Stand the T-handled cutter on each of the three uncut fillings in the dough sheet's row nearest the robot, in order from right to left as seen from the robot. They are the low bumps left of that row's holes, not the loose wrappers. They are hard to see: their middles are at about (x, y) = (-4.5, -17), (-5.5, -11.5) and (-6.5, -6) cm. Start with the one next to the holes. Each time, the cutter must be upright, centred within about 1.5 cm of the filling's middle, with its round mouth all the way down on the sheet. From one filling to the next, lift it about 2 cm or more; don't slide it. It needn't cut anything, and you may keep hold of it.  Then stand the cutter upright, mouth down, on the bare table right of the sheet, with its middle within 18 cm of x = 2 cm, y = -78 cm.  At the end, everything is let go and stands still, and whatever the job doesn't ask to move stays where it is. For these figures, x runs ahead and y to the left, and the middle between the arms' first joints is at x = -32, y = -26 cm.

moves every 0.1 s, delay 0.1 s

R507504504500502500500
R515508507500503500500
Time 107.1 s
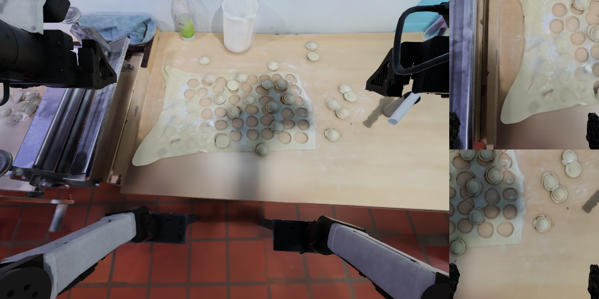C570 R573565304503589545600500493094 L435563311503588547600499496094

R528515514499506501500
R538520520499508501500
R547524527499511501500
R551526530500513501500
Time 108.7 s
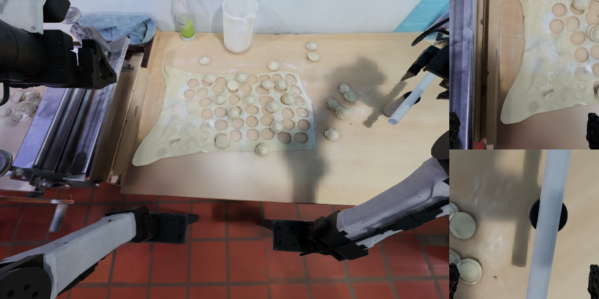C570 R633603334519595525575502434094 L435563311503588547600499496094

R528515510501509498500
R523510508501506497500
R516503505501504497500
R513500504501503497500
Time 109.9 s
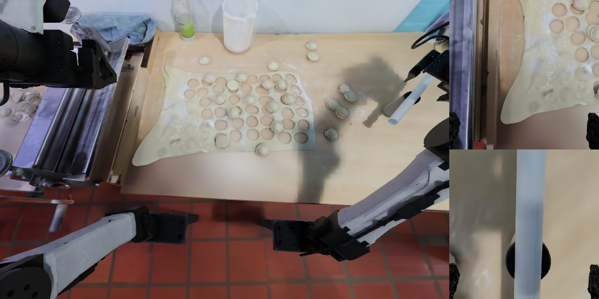C570 R641608337523594523570501428094 L435563311503588547600499496094

hold
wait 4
R500508501500500501500
R501515500499500501500
R501526499497500503500
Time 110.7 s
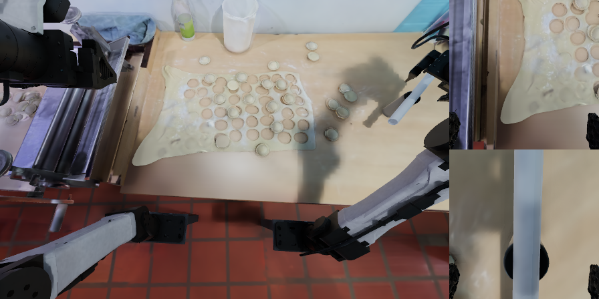C570 R642608337524594524569501428094 L435563311503588547600499496094

R500538497494500505500
R498543495493500506495
R497541494493500506495
R496531493495500505481
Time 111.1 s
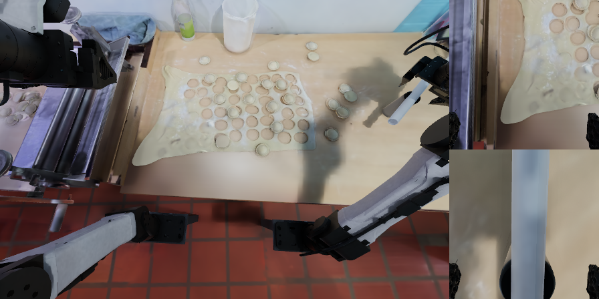C570 R642617338521596520569500428090 L435563311503588547600499496094

R497524494496500504483
R497518494497500503482
R497516494497500503490
R496514493497500503495
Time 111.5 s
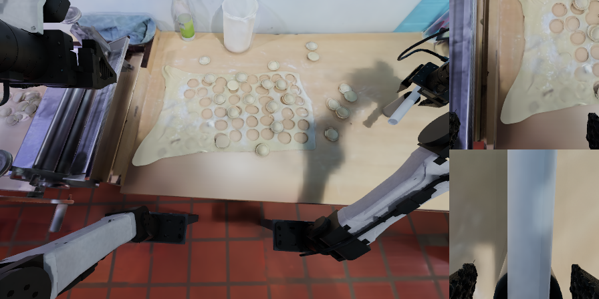C570 R643620338521596520569500428064 L435563311503588547600499496094

R496514493497500503500
R496514493497500503500
R495513492497500503500
R496510493497500503500
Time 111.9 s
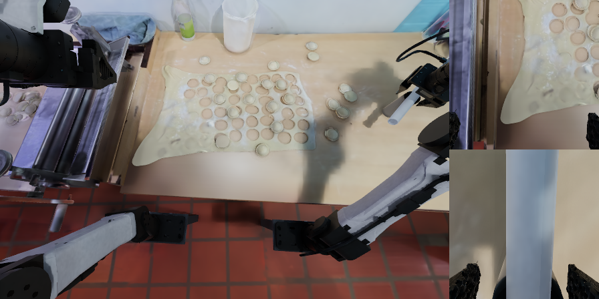C570 R642622337519596519569500428064 L435563311503588547600499496094

R498505496
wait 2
R498500500
R498500500
R498500500
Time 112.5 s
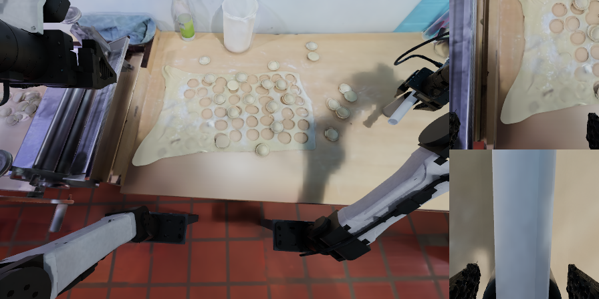C570 R642623336519597517569500428064 L435563311503588547600499496094

R498499500
R498498500
R498498500
R499498501
R499498501
R500497501
R500497502
R501497502
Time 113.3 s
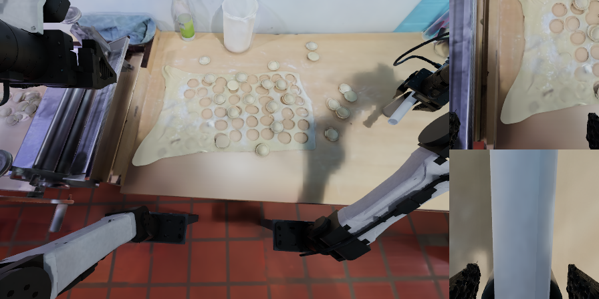C570 R642624336518597517569500428064 L435563311503588547600499496094

R501498502
hold
hold
hold
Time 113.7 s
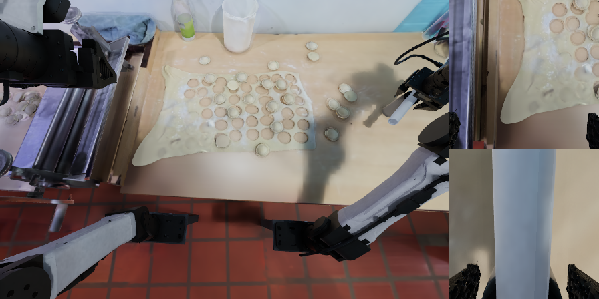C570 R642623336518597517569500428064 L435563311503588547600499496094

R500501500500500500460
R500501500500500500460
R500501500500500500460
R500501500500500500460
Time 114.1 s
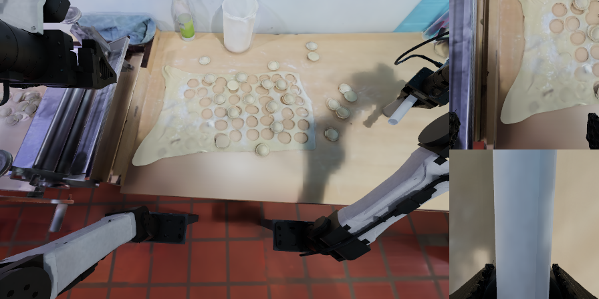C570 R642623336518597517569500428043 L435563311503588547600499496094

R500501500500500500460
R500501500500500500460
R503480504503500497490
R507459508506500494490
R493449505506499494490
R479440503507498494490
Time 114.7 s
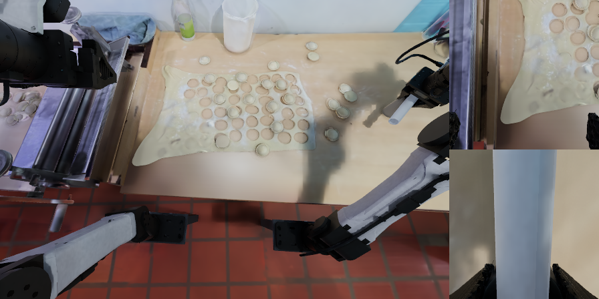C570 R642621336518597517569500428043 L435563311503588547600499496094

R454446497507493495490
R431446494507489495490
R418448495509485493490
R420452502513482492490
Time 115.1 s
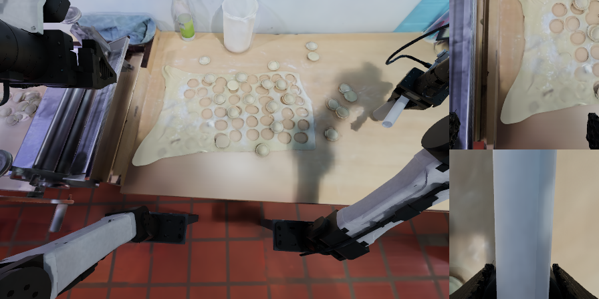C570 R622617330512598512576499435043 L435563311503588547600499496094

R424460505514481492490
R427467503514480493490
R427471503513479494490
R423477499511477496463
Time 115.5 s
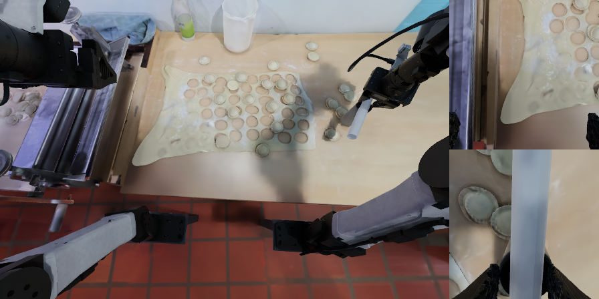C570 R597609329514596523587499451000 L435563311503588547600499496094

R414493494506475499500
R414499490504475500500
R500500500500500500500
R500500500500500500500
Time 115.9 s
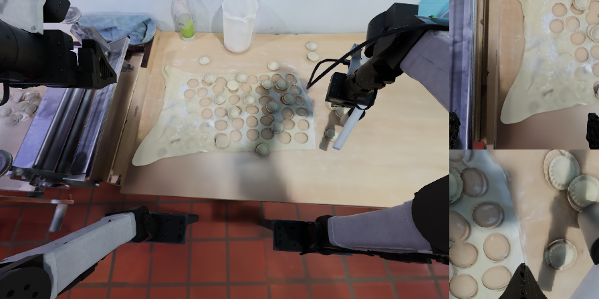C570 R570610326506597525597500475000 L435563311503588547600499496094

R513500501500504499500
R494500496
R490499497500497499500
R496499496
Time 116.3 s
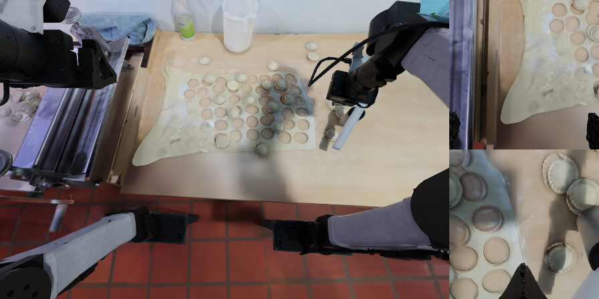C570 R575611328508597524596499471000 L435563311503588547600499496094

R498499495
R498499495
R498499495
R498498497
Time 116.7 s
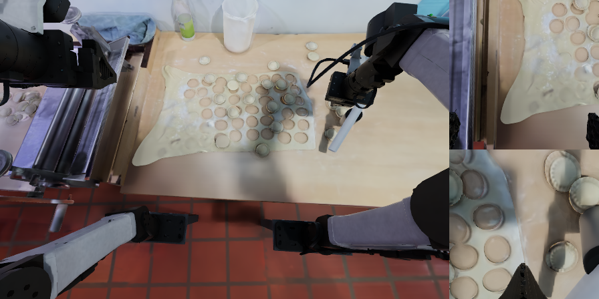C570 R575612327508597523596499471000 L435563311503588547600499496094

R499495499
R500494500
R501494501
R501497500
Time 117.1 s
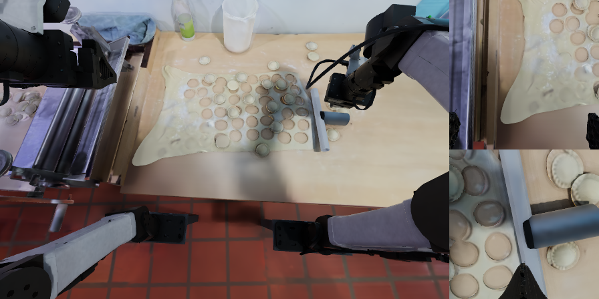C570 R574611326508597524596499471000 L435563311503588547600499496094

hold
hold
hold
R502502501499496498514
R504503501497491495507
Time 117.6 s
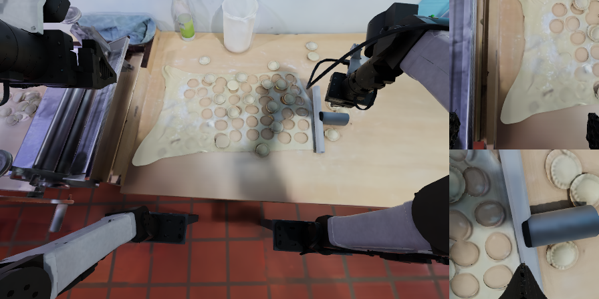C570 R575610326508597524596499471002 L435563311503588547600499496094

R505504501495485493506
R506506502494480491500
R507508502492476490510
R508509503490474489508
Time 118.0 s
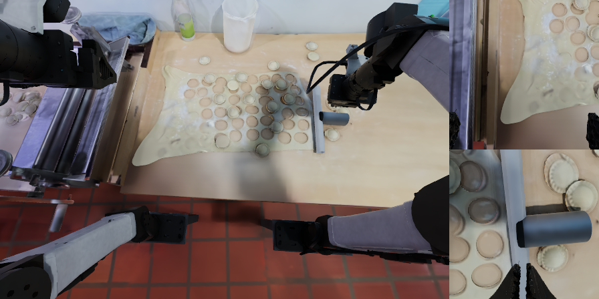C570 R576610326512597523599492486011 L435563311503588547600499496094

R508511503488471489512
R509511504486470488508
R509510504486468488512
R510509504485466488508
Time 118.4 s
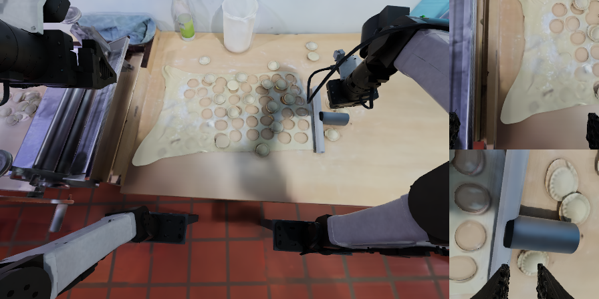C570 R578613327517597518597481513026 L435563311503588547600499496094

R510510502484465488513
R510510502483464488509
R510510502481464488513
R510510502481464489509
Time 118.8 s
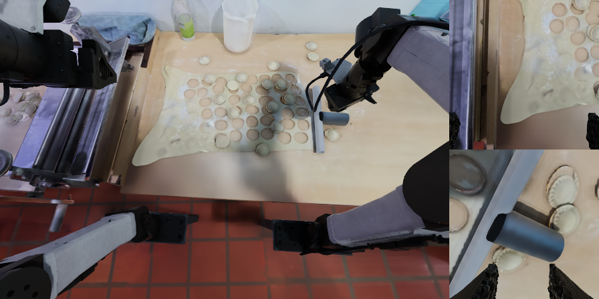C570 R581615327523596513585474546043 L435563311503588547600499496094

R510509502480464490513
R510510500479464490509
R510509500479465491512
R509510500479466492508
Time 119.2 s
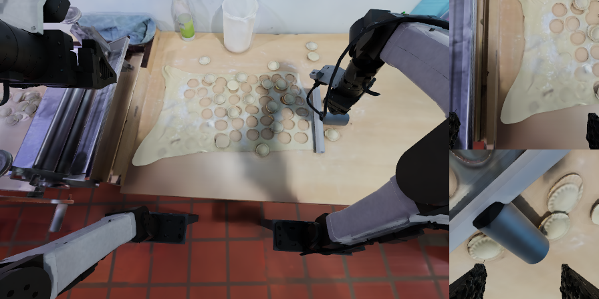C570 R584616328530595507562475575059 L435563311503588547600499496094

R509510499479467493511
R508510499479469493507
R507509499479471494509
R506509499480473495506
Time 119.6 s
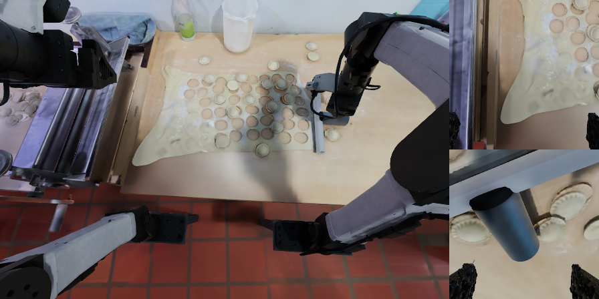C570 R586618328535594502536484592072 L435563311503588547600499496094

R506508499481476496508
R506508497482478496505
R504508497485484497500
R502508497488490498500
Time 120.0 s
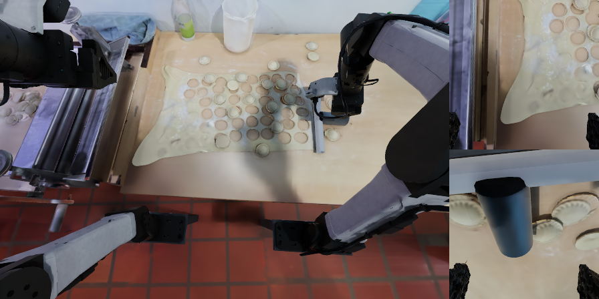C570 R587618329539592500516494599079 L435563311503588547600499496094

R501507497491494499500
R501507497492496500500
R501507497493497500500
R500507497493498500500
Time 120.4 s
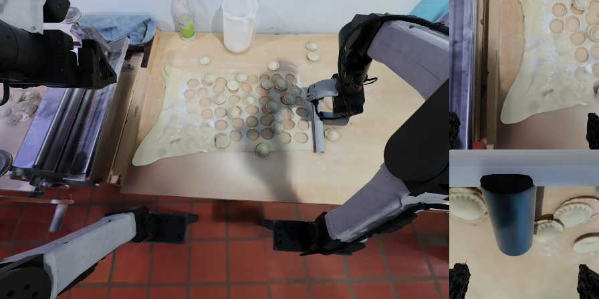C570 R588619329540592499512496599079 L435563311503588547600499496094

R500506497494499500500
R500503497496500501500
R500501498
hold
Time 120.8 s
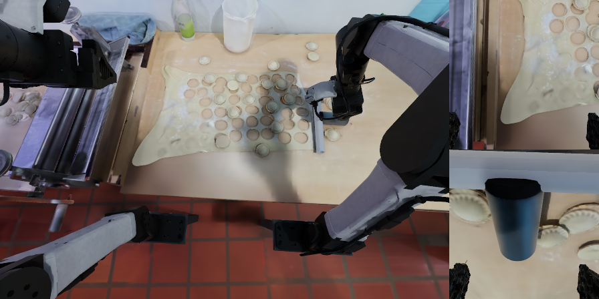C570 R588620328540592495511501599079 L435563311503588547600499496094

hold
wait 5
R499508499
R498515497
R498525496501500500496
